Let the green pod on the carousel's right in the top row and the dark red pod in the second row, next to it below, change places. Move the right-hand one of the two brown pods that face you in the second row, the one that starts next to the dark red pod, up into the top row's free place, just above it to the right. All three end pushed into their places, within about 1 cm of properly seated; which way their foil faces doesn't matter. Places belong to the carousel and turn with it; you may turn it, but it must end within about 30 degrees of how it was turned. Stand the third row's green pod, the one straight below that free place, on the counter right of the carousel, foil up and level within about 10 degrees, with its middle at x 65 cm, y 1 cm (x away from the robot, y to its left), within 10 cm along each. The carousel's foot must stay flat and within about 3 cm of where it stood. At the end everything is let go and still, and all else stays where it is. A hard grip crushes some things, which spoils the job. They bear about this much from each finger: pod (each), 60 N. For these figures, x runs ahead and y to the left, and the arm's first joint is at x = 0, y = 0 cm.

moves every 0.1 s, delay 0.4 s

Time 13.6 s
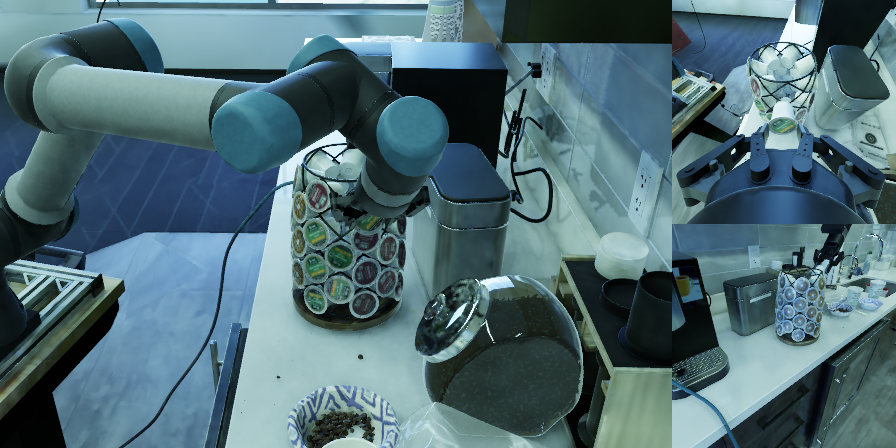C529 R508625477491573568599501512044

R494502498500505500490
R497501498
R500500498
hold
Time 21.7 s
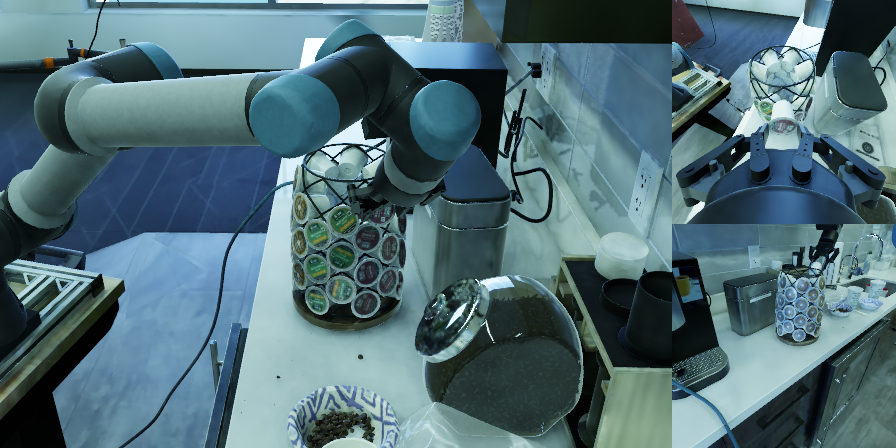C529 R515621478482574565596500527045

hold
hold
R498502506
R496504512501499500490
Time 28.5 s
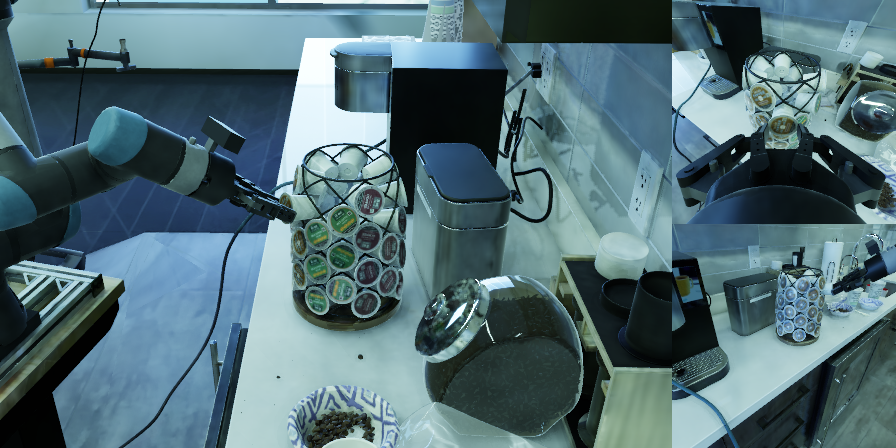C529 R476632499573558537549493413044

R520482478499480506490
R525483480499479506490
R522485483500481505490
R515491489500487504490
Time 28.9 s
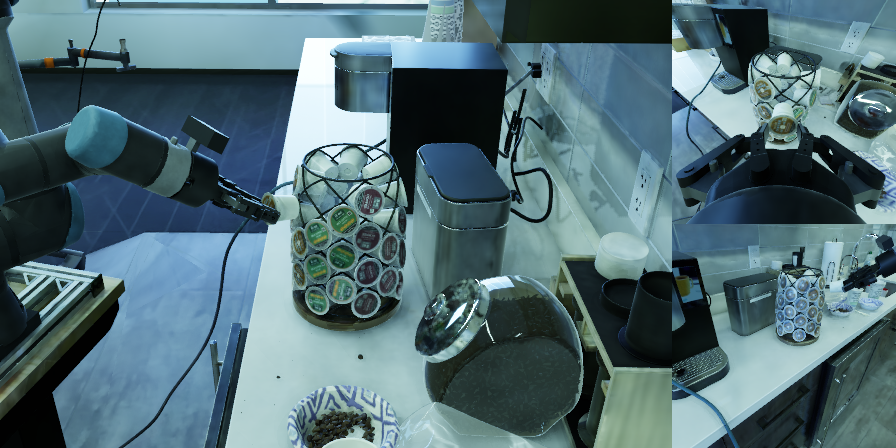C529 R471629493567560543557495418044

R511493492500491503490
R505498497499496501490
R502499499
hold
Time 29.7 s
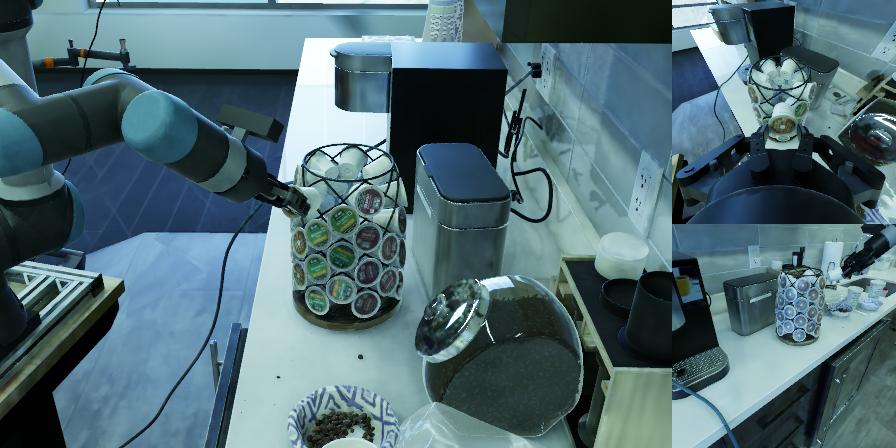C529 R481621484547566559579499438044

R512507515502499499490
R513506516
R513507517
R513507517
R511507516
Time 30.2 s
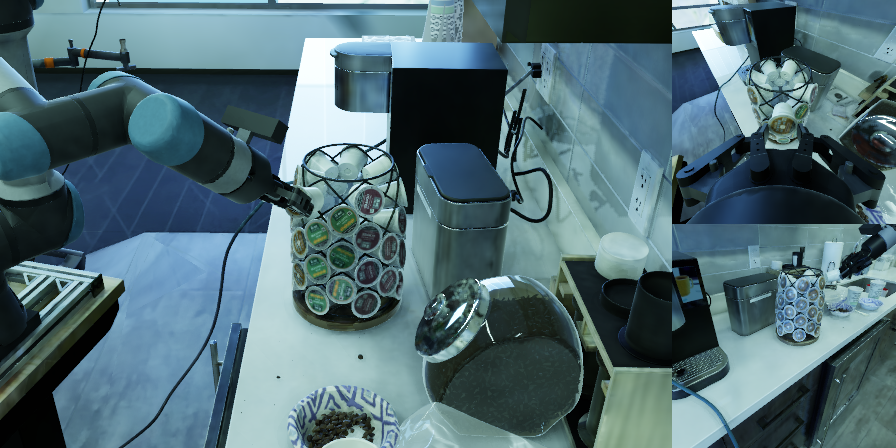C529 R483622486546565560579500439044

R510506515
R507505511
R506504509
R503503505501500501515
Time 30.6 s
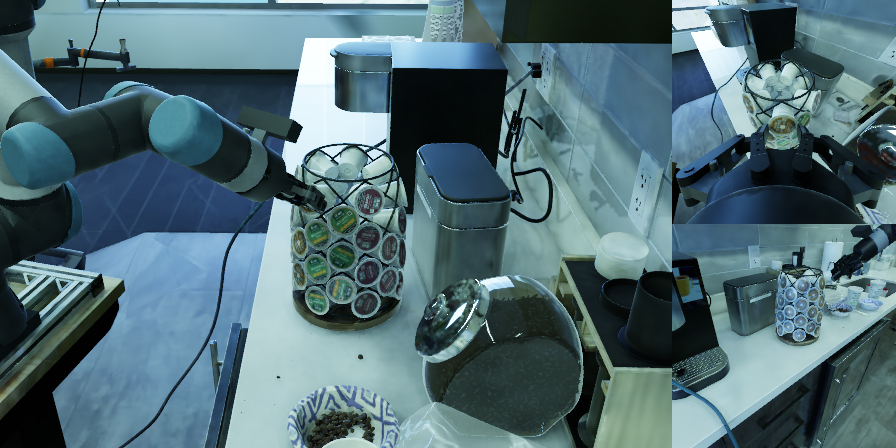C529 R488624492547564561580499439044

R501503503501500501515
R500502501500500501515
R500502501500500500511
hold
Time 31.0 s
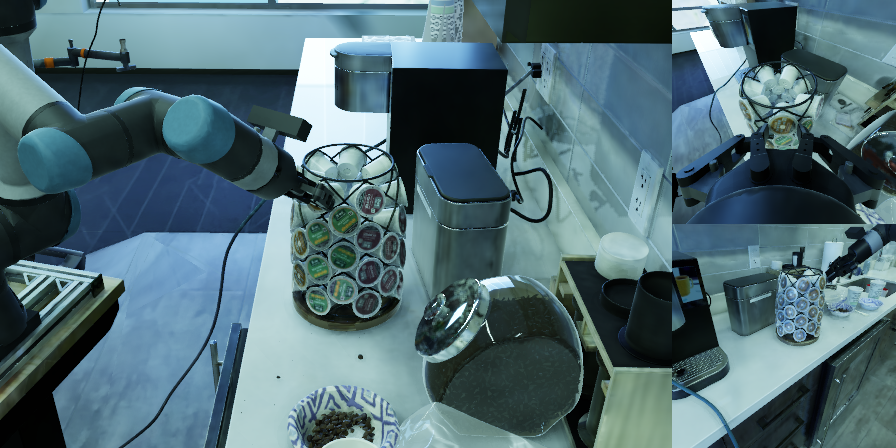C529 R490625495547564561580499439044

hold
hold
hold
R495498493
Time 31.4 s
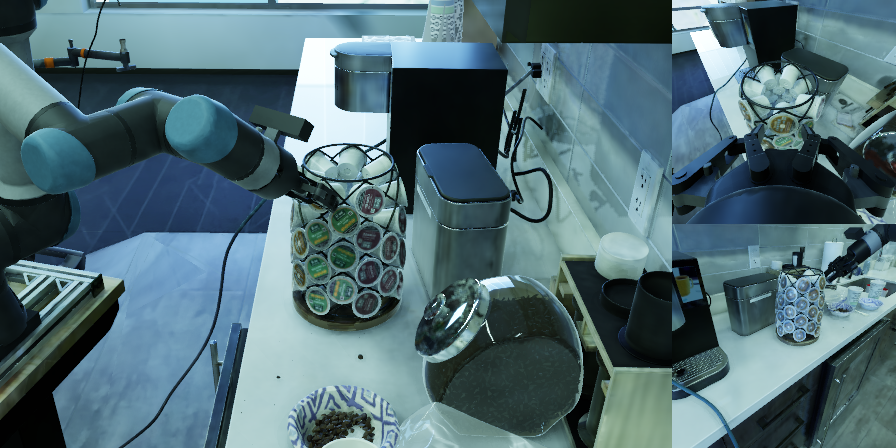C529 R490626496546565561580500439059

R490496486
R487498482501500500500
R488502482502499499500
R493515488506497498500
R498527494509496497500
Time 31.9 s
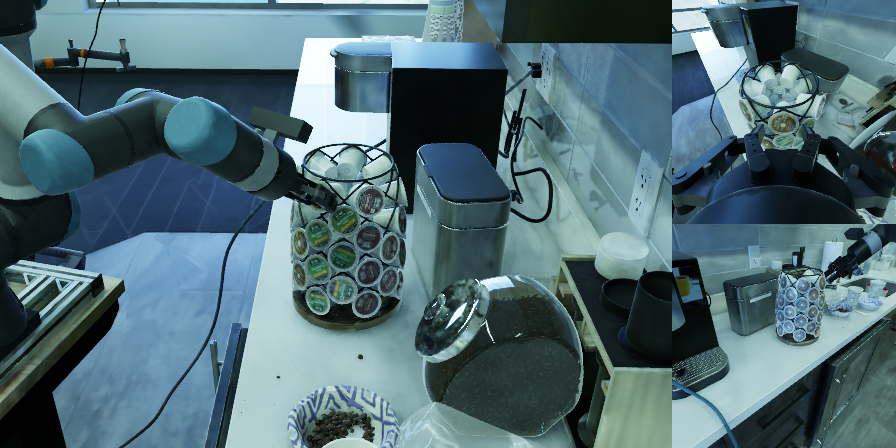C529 R489626495546564561580500440059

R502534499511495498500
R503533500510496498500
R502524500507497498500
R502517500505498498500
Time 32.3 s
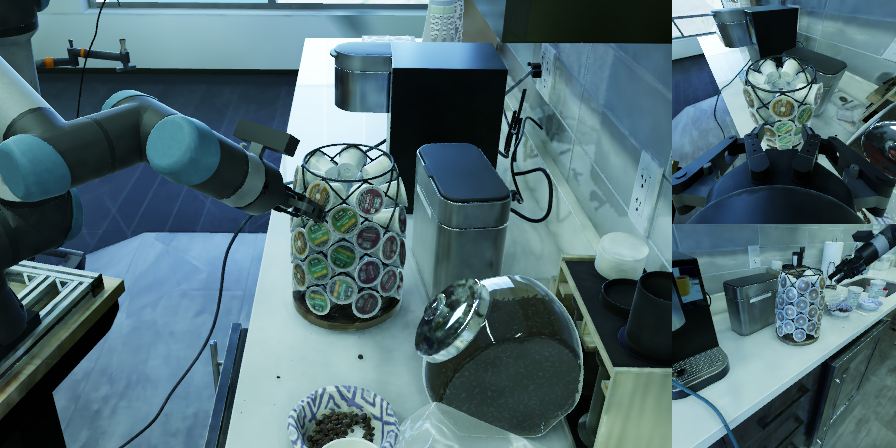C529 R486629490545561565581502441059

R501507499
R500504499
hold
hold
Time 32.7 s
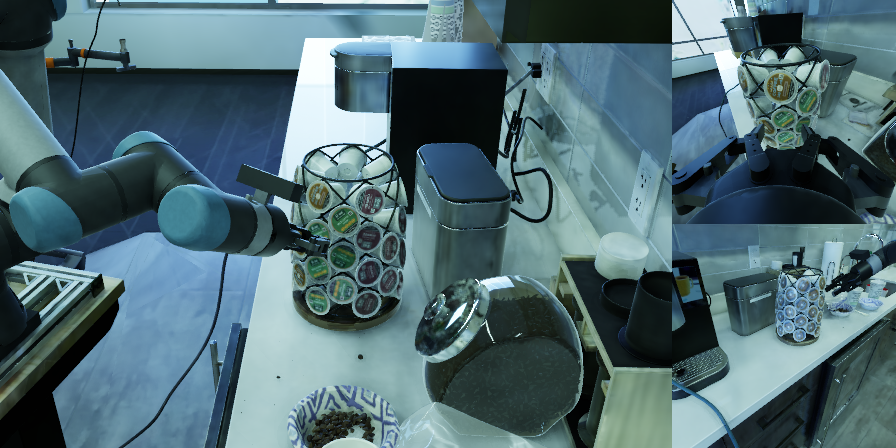C529 R487639490543552574584506446059

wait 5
R504500504499499501500
R507501509498498501500
R509502512
R508502512
R506502510
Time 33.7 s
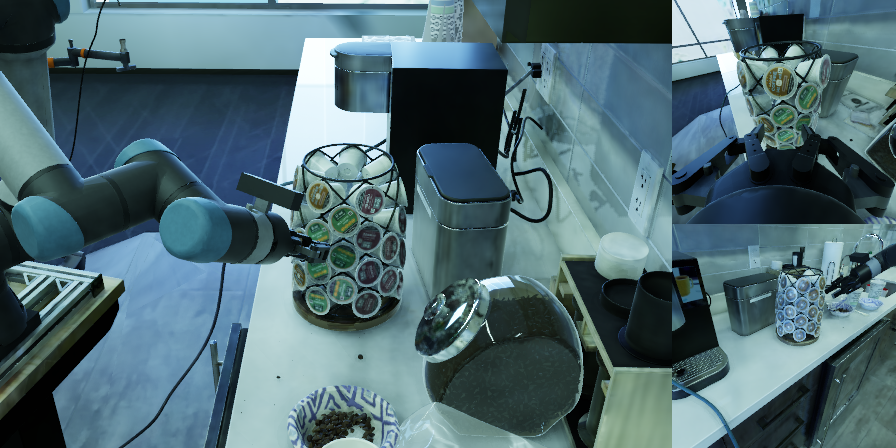C529 R487641490543550575584507447059

R505502509
R502503506500500501460
R501502504500500501460
R500502502500500501460
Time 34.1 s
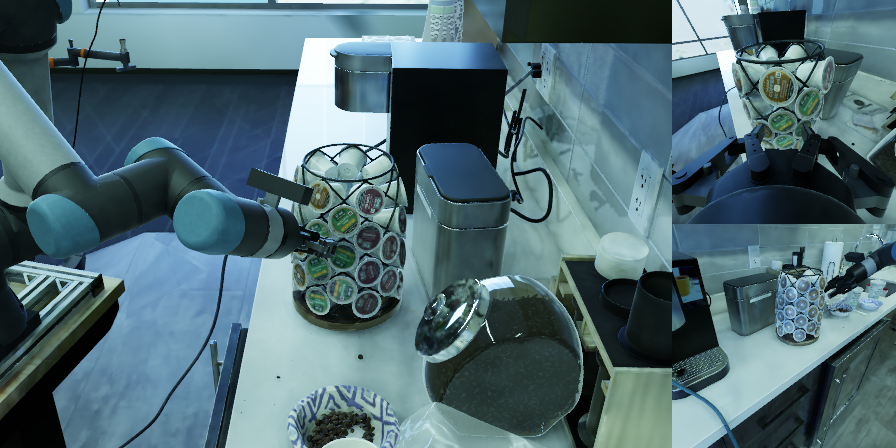C529 R490641493542552575585506448059

R500501502500500500460
R500501502500500500460
R500501502500500500460
R500501502
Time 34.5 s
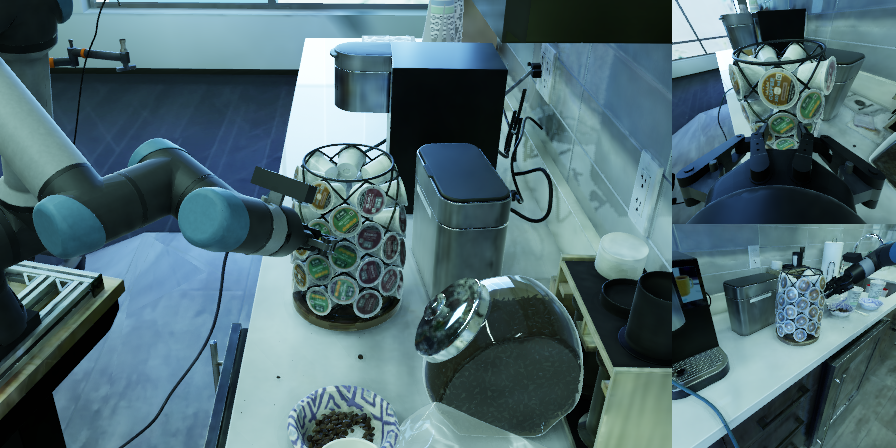C529 R491641494542552574585507448044

R500501502
R500501502
R500501502
R500501502
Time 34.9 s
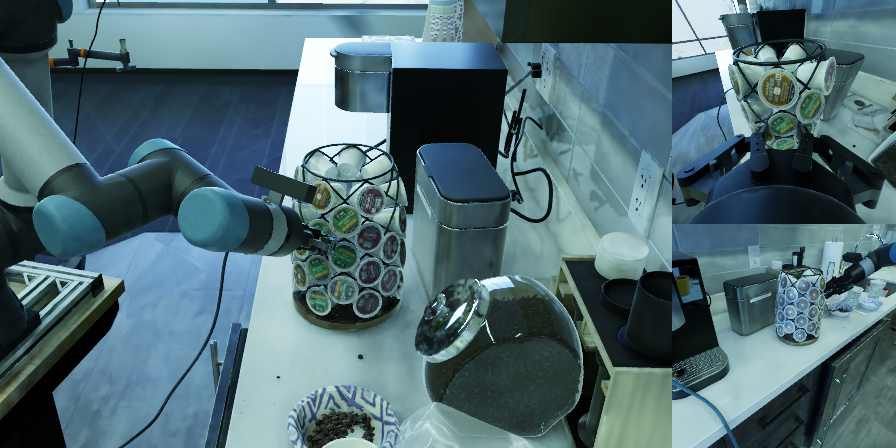C529 R491641495542552574585506447044

R500501502
R495500494
R490498486
R485495476
R483492470
R481491466
R481491465
R484493468496497499490
R488495471493494498490
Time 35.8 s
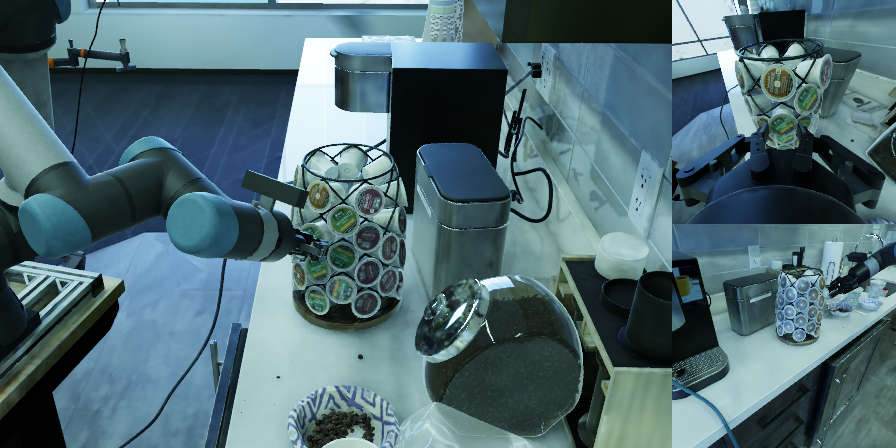C529 R488641491542552575585507448044

R496501479487488496490
R502505484483484494490
R509511488476478492490
R513513489472474491490
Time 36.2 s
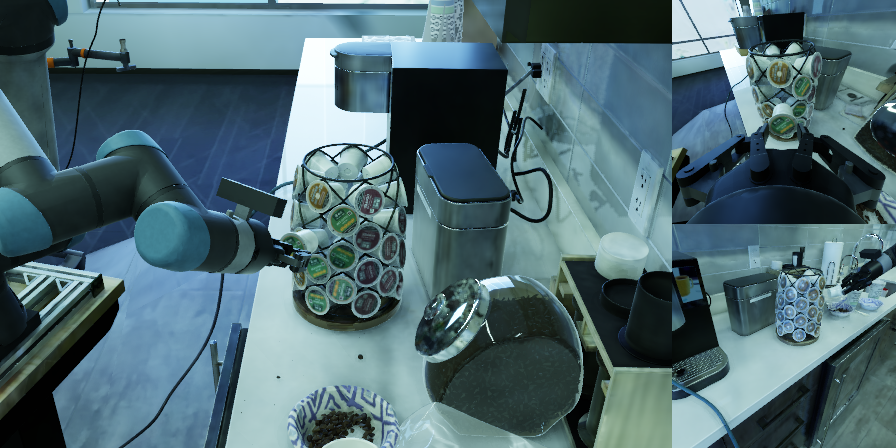C529 R480638478540553574586506450044

R515516490469471491490
R516516490469471491490
R516516489468471491490
R516515489468471490490
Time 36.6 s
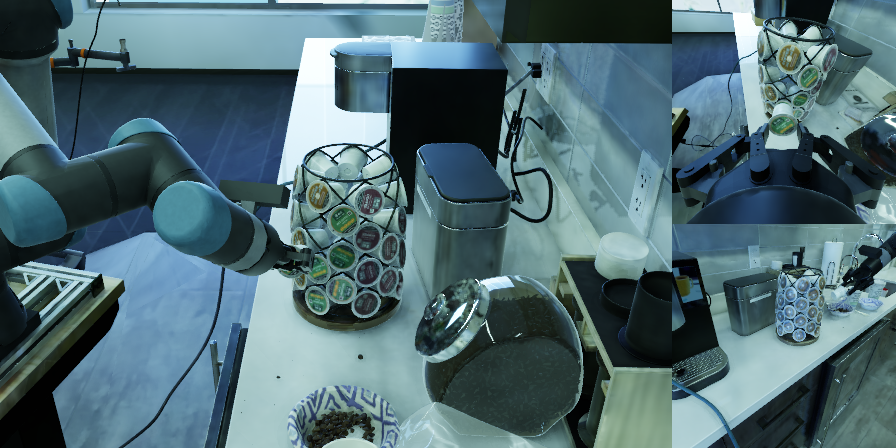C529 R481641472529568567595489471044

R516515489468470490490
R516515490469470490490
R516515490469471491490
R516515491470472491490
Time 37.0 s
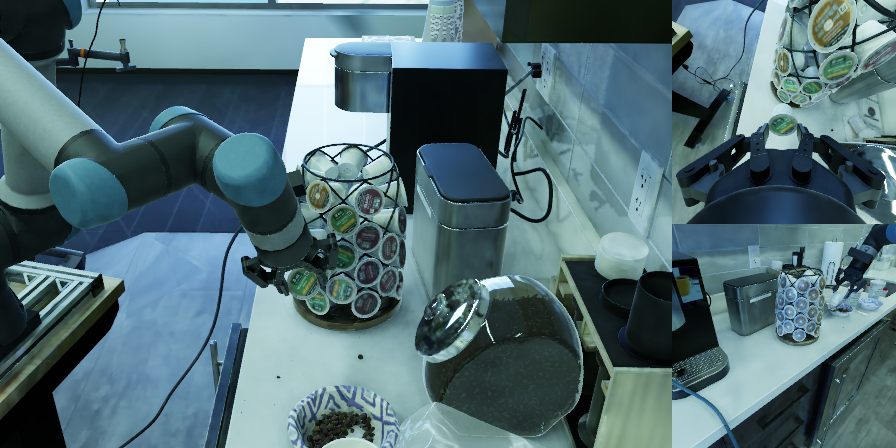C529 R487647468517588544596474515044

R514513492473475493490
R512512493476478493490
R509515494481482495490
R508520495484485495490
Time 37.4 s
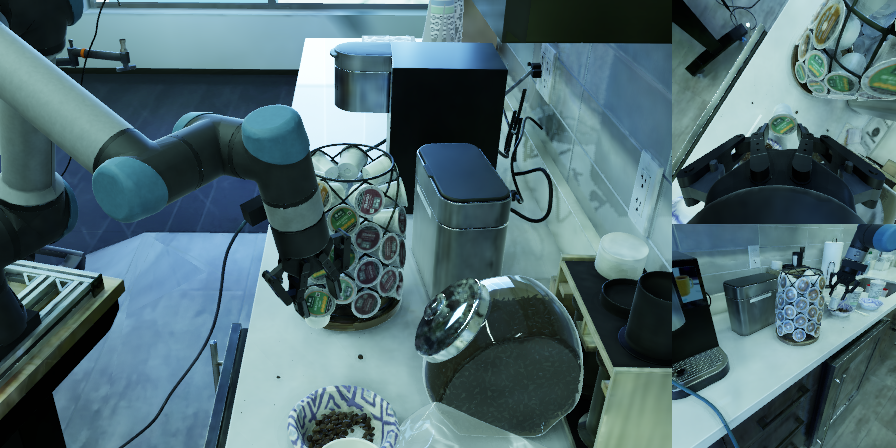C529 R493652464518598512578478558044

R505527497490490498490
R503532499493493498490
R501527500497497500490
R500520501
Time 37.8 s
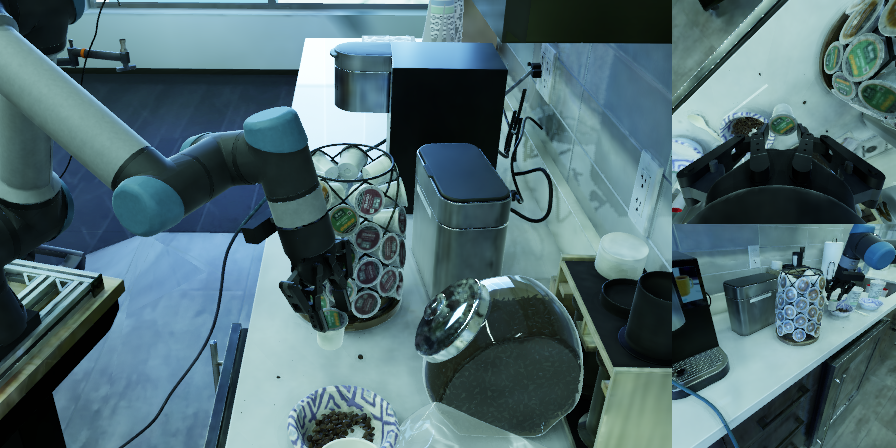C529 R497657461527596489558493581044

R500509501
R500504501
hold
hold
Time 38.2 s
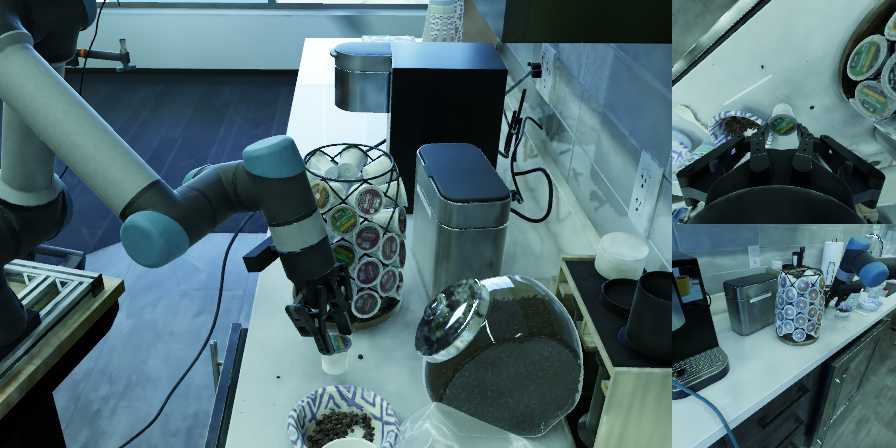C529 R498666460530594483551499586044

R501507500500500499490
R501513500
R501514500
R500510500
R499505500500500499516
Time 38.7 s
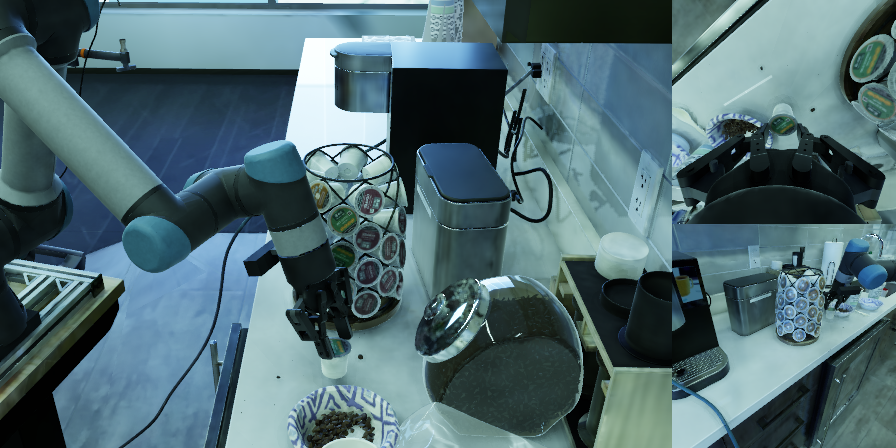C529 R498668460530594483551499586044

R499503500500500499516
R499501500500500500516
R500500499500500500512
hold
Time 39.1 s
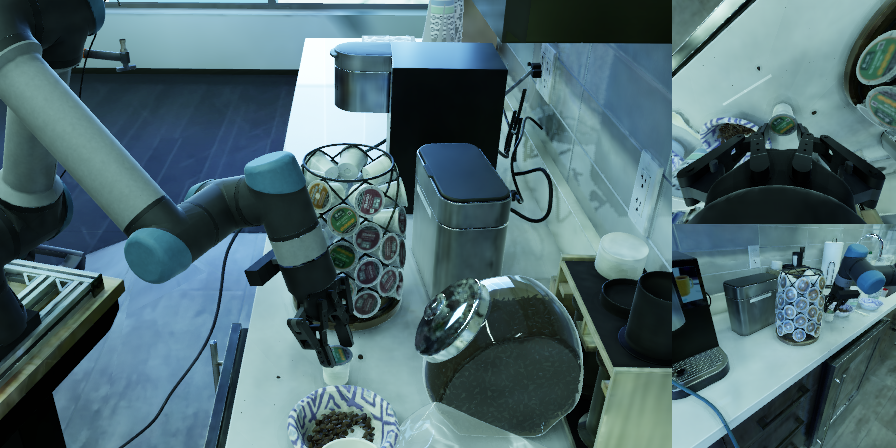C529 R499672460531594483551499586044

hold
hold
hold
R497492501
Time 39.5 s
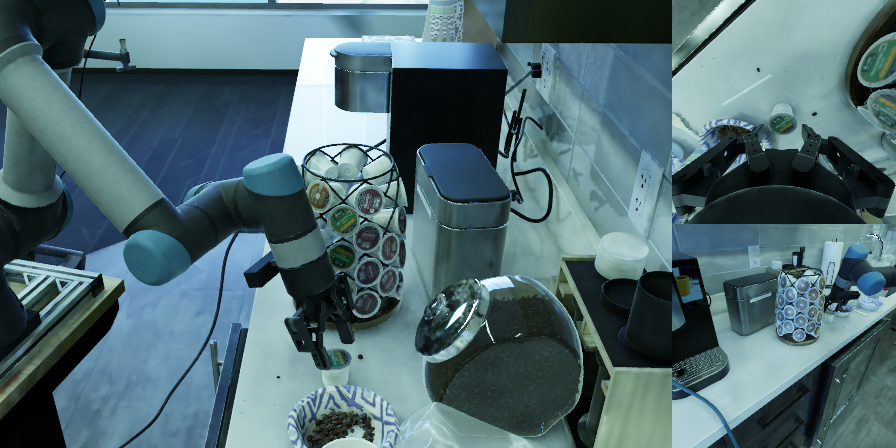C529 R498673461531594483551499586060

R494483503
R488467501500500500525
R485458499500500500525
R485458496500500500524
R487463495500500500512
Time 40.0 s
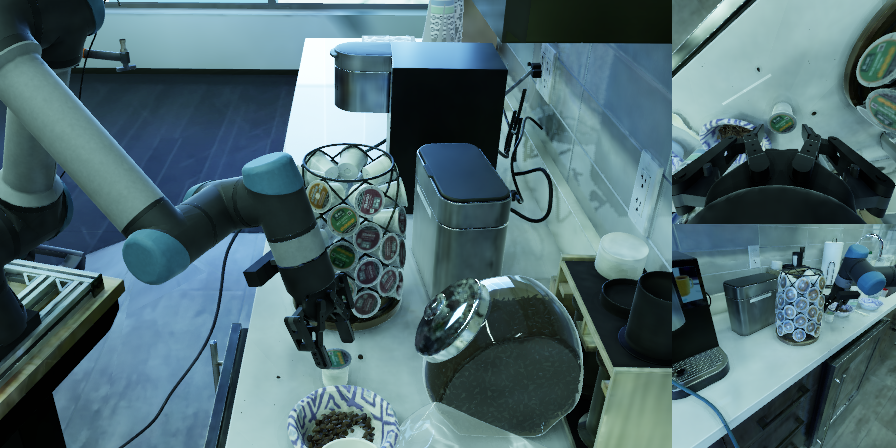C529 R498671461531594483551499586060

R491473495
R494479496
R498489498
R500494498
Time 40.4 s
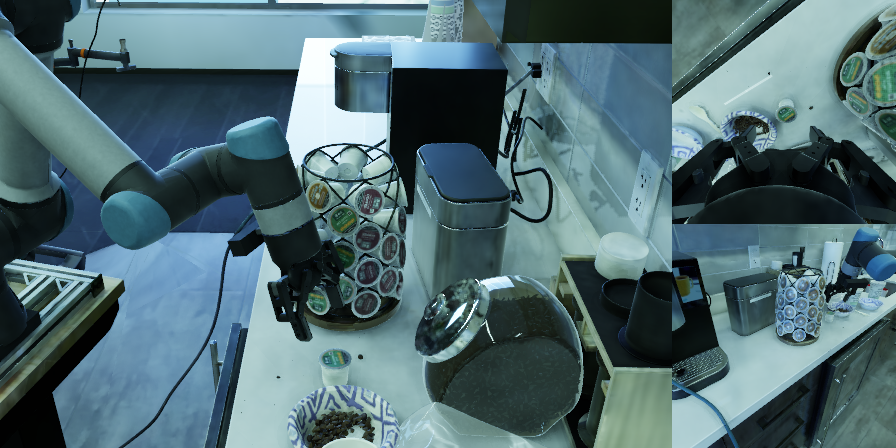C529 R493658461531594483551499586084

R501497499
R501497499
R501497499
R501497499
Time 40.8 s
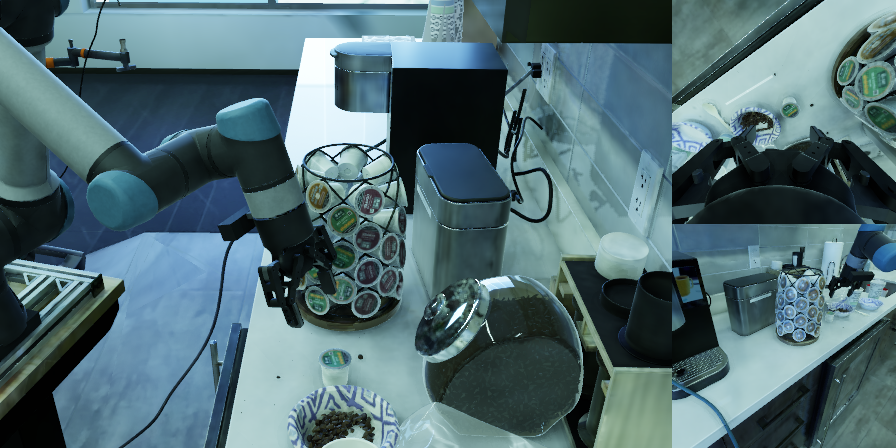C529 R491652460530594484551499586085

R500498500
hold
hold
hold
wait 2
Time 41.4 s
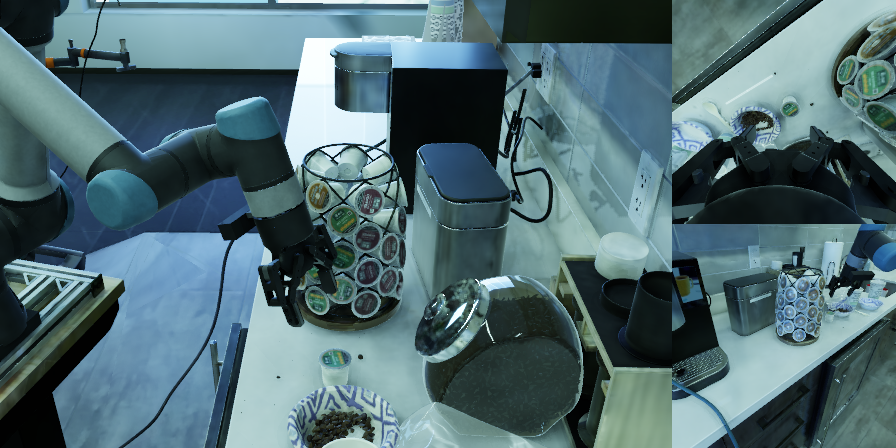C529 R491652459531594483551499586085

hold
hold
hold
hold
